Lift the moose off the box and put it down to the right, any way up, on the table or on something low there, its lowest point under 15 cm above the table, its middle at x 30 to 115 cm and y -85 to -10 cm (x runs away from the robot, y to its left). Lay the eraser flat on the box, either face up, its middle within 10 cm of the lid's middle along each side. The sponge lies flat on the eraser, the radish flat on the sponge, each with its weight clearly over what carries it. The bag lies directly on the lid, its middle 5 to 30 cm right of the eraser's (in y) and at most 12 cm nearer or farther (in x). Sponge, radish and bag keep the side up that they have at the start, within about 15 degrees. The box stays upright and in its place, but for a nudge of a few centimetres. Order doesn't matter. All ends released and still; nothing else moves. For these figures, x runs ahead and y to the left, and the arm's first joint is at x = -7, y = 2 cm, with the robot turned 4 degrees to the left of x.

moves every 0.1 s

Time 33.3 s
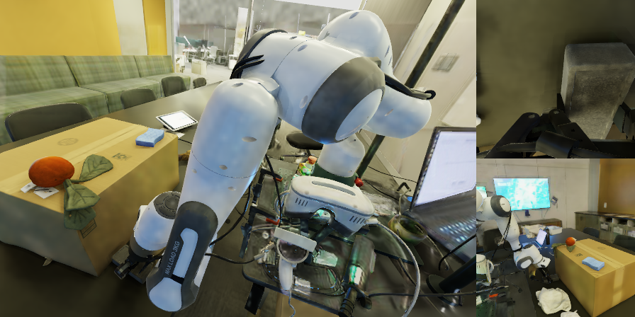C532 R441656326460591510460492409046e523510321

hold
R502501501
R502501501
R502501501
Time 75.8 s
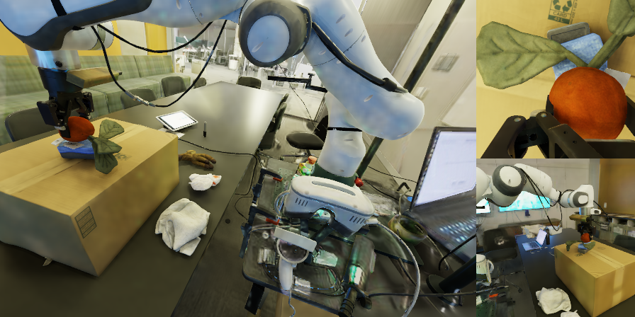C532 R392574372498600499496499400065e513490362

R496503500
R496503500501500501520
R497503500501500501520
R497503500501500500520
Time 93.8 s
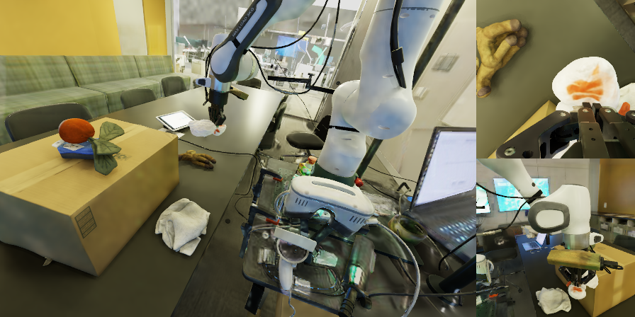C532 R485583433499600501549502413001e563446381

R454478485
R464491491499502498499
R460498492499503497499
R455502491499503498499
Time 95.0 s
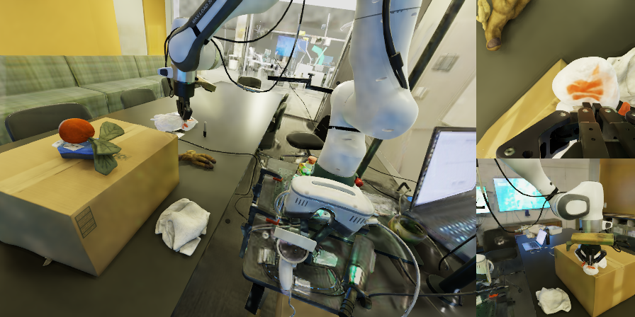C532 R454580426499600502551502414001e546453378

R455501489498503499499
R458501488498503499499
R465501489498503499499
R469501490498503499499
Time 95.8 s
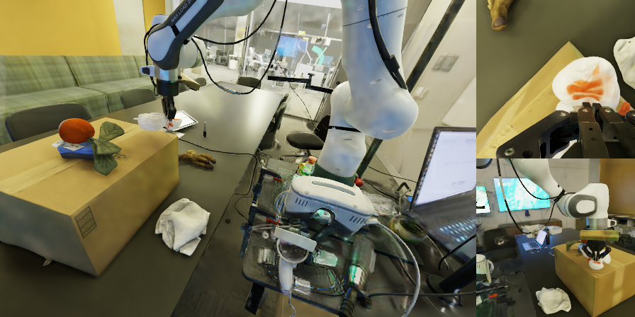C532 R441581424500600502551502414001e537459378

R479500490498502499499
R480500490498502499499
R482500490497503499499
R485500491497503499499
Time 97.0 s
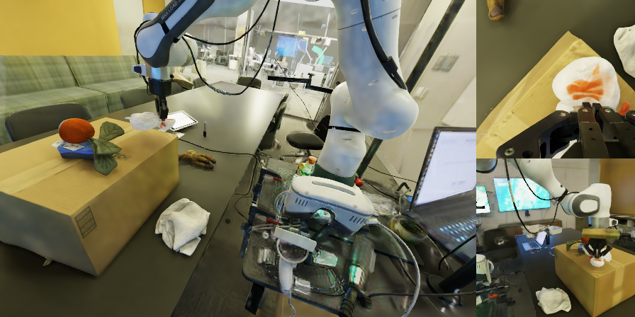C532 R435581421500600500549500413001e534462378

hold
hold
R502499501
R502499502
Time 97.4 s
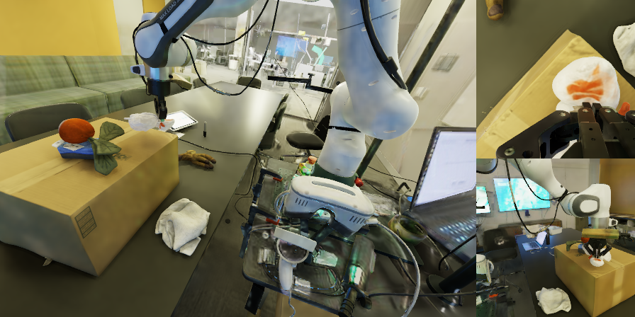C532 R435581421500600500549500413001e533462377

R502499502
hold
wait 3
R501507499
R502513499
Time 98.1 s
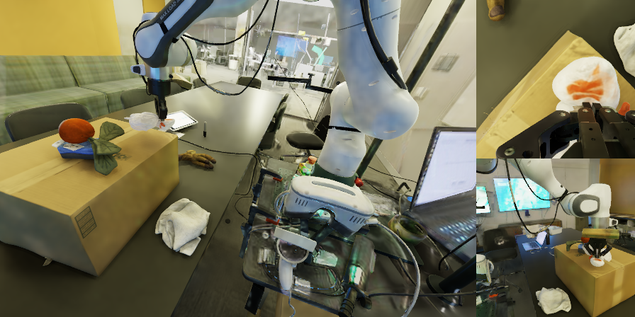C532 R435581421500600501549500413001e533462377

R502517499
R501516499
R499515500
R498513500
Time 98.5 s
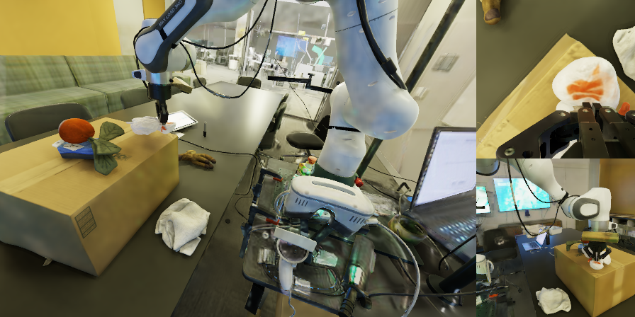C532 R436585421502600500548499412001e532463377

R498513500
R497513499
R498513499
R498513499499498502499
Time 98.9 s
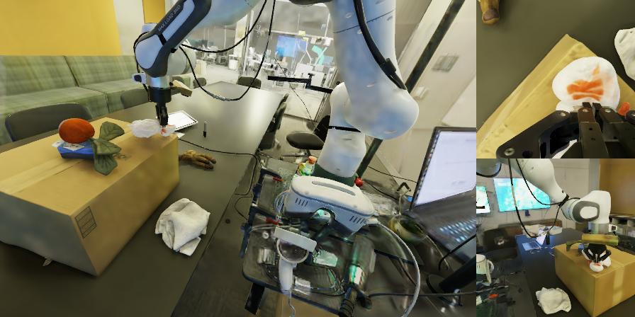C532 R436587421502600501548499412001e531465377

R498510499
R498507500
R497505501500498502540
R497504501500498502540
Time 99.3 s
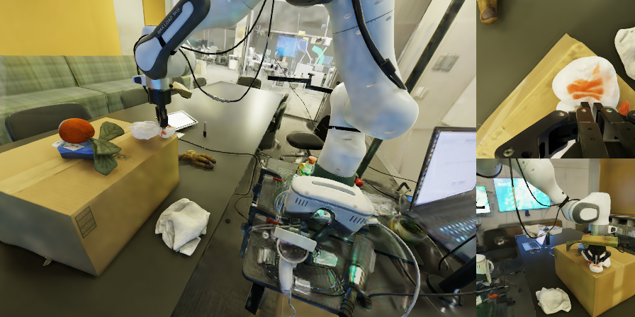C532 R436589421502600500548499412003e530465377

R498504501500498502540
R500503501500499501540
R501501501500499501540
R501500500500500500540
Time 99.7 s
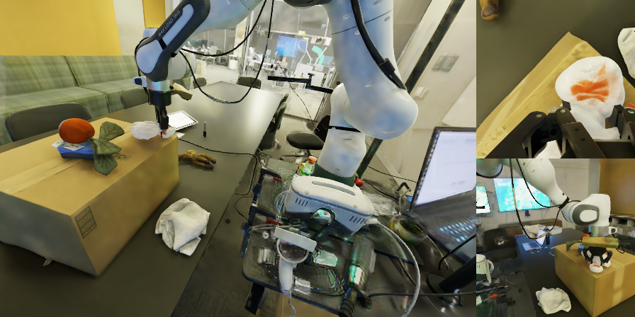C532 R435590421501600500549500413040e530465378

R501499499500500500540
R500498499500500500540
R501498499500500500532
R501498499500500500524
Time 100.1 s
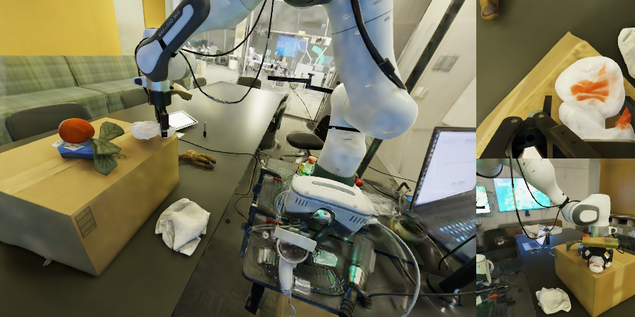C532 R435590421501600500549500413073e530465378

R501498499500500500516
R501498499500500500507
hold
hold
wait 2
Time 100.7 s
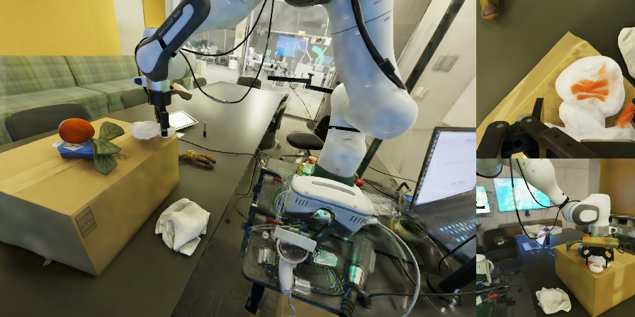C532 R435590421500600500549500413085e530465378

hold
hold
hold
hold
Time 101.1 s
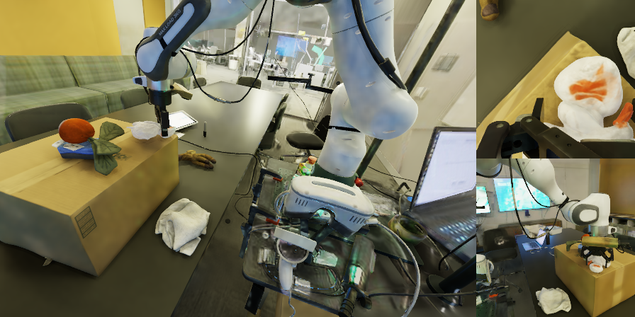C532 R435589421500600500549500413085e530465378

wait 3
R500487500
R500475500
R502453500
R505436500
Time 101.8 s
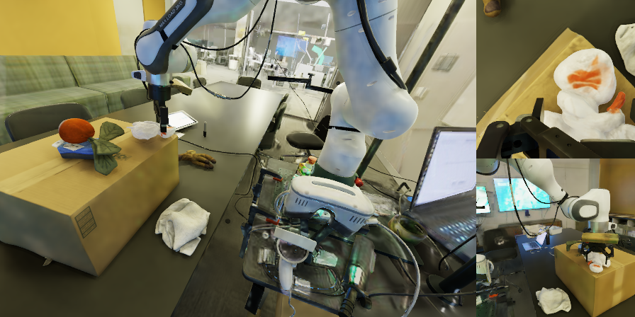C532 R435583420499600500550500413085e533462378

R515426498
R523423496
R527435494501502498500
R530449493501503498500
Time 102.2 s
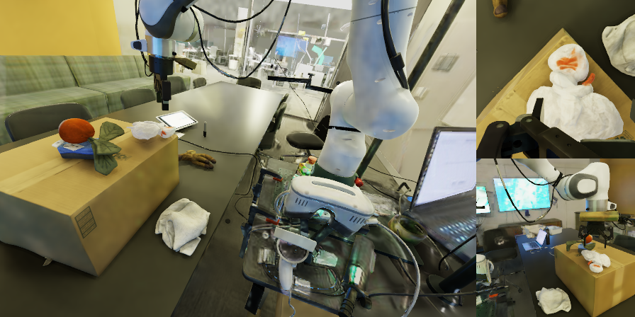C532 R438561418498600499551500414085e544454377

R524471496501503497500
R517488499502503497500
R511499502502503497500
R506503503502503497500
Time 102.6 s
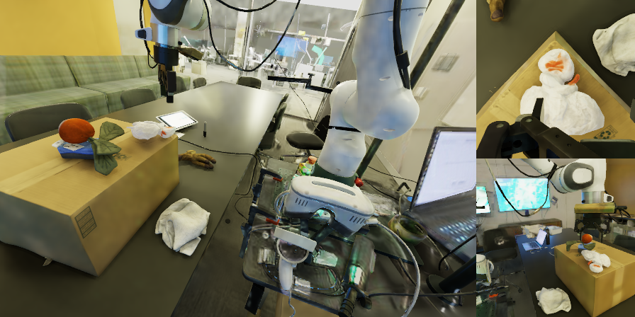C532 R442555417498600498551499414085e550450377

R504503504502503497500
R502501505503503498500
R501500505502502498500
R500500503
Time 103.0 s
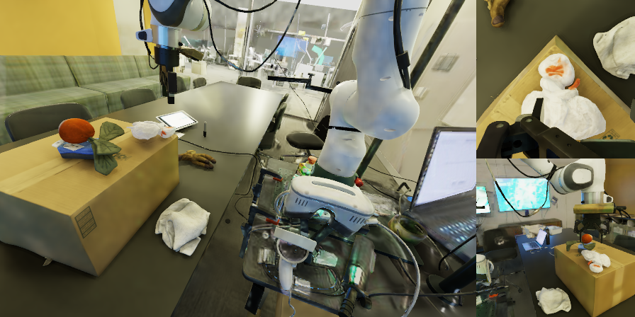C532 R444556417500600500549500413085e550450377

R500500502
R499500502
R498500502
R497500501
R497500501
R497500501
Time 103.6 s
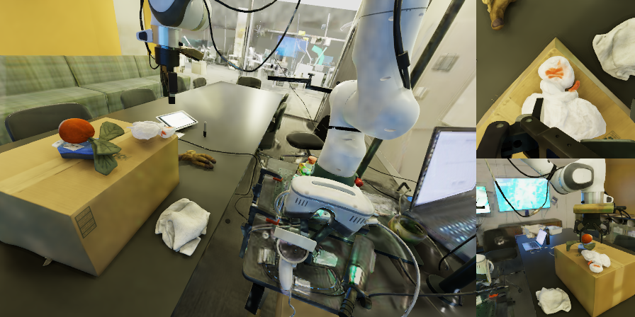C532 R444556418500600500549500413085e550450377

R497500501
R498500501
hold
hold
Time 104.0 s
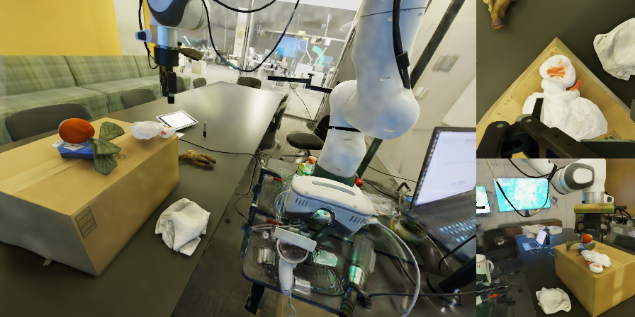C532 R443556418501600500549500413085e550451377

hold
hold
hold
hold
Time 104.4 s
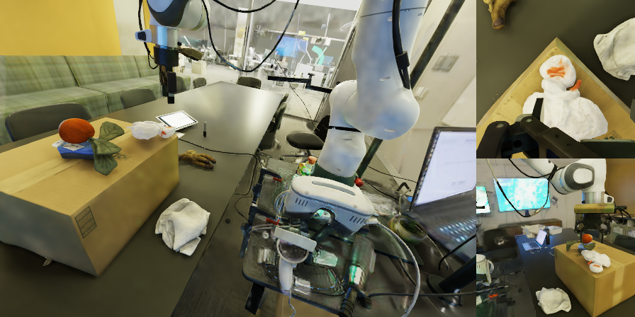C532 R443556418501600500549500413085e550451377

hold
hold
hold
hold
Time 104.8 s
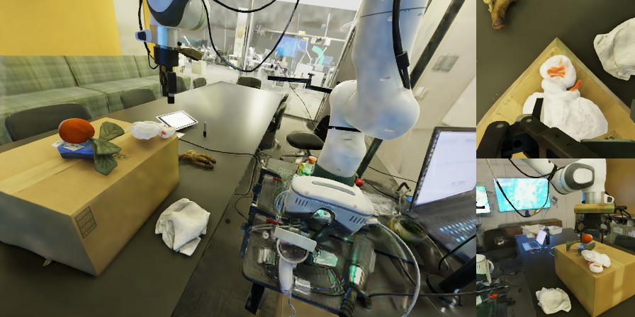C532 R443556418501600500549500413085e550451377

hold
hold
hold
hold
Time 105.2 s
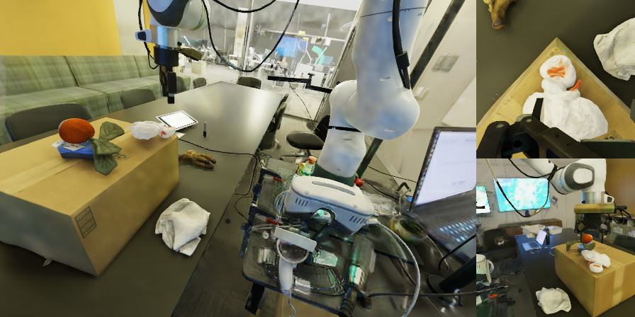C532 R443556418501600500549500413085e550451377

done
